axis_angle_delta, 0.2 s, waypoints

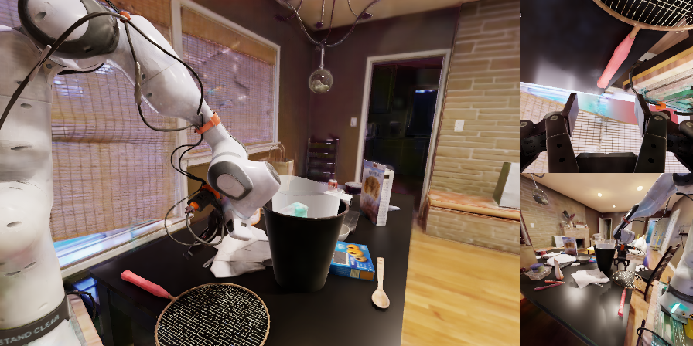R 358 9 152, -34 61 -72, -84 -54 -5, 58. Camera 0 -607 532, 70 68 -21, 70 -72 1

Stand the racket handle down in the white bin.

position: -1.1 1.4 -3.0; rotation: 0.65 0.22 -0.73 8.0; gripper: 5.8
